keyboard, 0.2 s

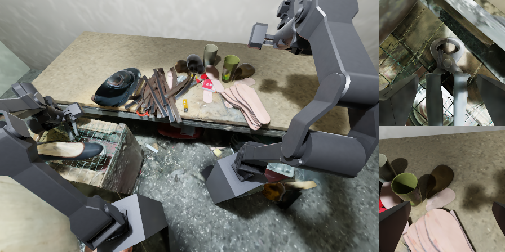R 286 275 482, 20 65 73, 97 0 -26, 85. L -571 557 365, -30 88 36, 82 5 57, 61. Camera 555, 0 86 52, 100 0 0

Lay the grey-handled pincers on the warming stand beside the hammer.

L> d5 r39 s6 z2
